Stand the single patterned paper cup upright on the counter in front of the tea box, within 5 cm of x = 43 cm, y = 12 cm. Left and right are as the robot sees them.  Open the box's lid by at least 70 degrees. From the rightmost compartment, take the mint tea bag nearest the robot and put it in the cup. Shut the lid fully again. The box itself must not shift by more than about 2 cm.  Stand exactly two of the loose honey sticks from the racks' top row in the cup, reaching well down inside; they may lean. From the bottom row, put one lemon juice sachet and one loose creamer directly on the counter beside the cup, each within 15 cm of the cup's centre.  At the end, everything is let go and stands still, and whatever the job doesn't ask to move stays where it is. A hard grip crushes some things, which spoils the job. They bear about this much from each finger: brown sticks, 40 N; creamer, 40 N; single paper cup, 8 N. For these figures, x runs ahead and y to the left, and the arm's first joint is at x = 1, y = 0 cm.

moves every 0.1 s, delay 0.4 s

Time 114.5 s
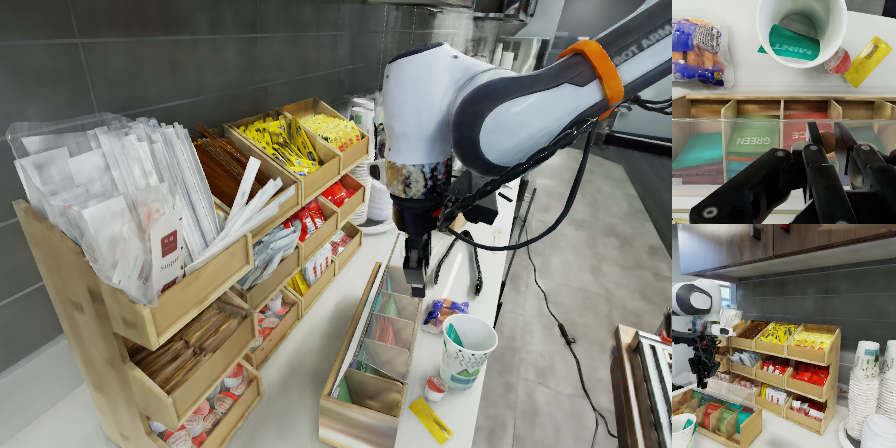C529 R535599373515599497470502405016e632482353

R504536498500501508490
R501535499500500508490
R499536500500500508490
R497537501500500507490
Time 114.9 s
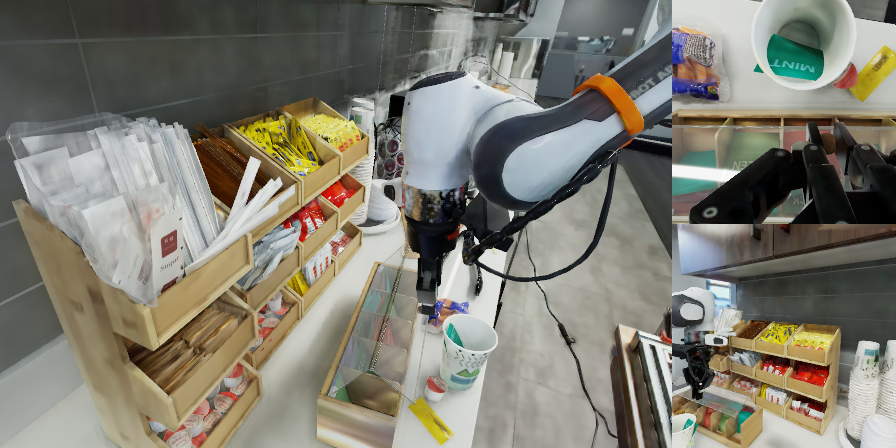C529 R540607372513599498470502405016e633481352

R496538502501501507490
R495537503502501509490
R494537503503502512490
R493534503503502514490
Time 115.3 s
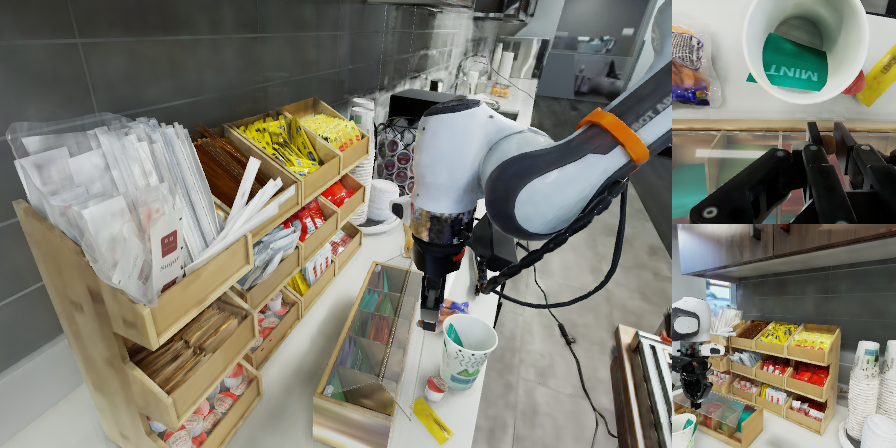C529 R541614371508600499470501404016e632482352

R494530502503502514490
R495524502503502513490
R497516501502503509490
R497513501501503508490
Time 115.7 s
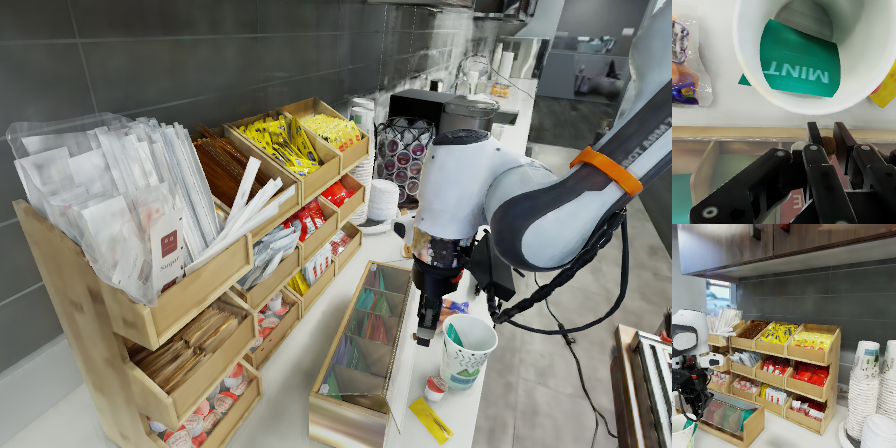C529 R540624372501600501472501404016e629483356

R497511501501503508490
R497511501501502508490
R497510501501502508490
R497509501500502507490
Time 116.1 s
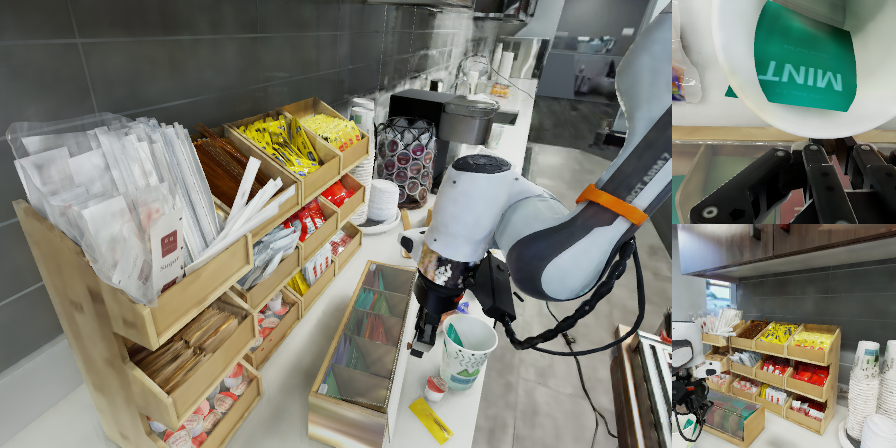C529 R538630372492600504472501404016e626485358

R497509501500502507490
R497507501500503506490
R498506501500503506490
R499504500499503505490
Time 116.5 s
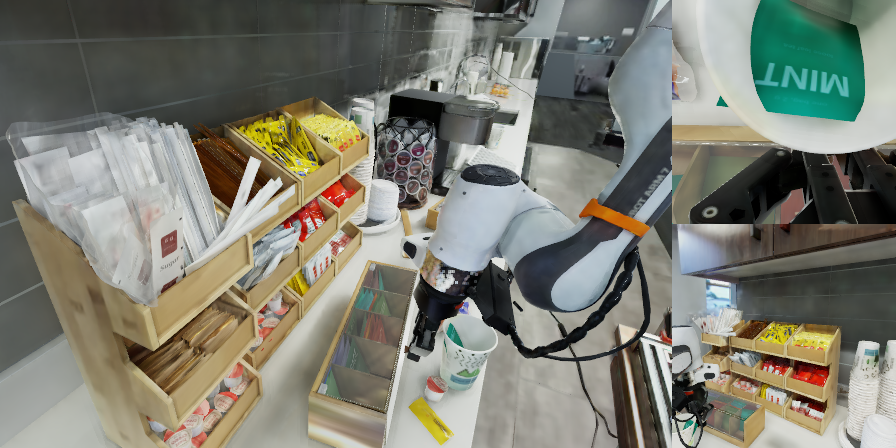C529 R537633372487599506472502404016e624486359

R500502500499502504490
R500502500499502504490
R500502500499502504490
R500502500498502504490
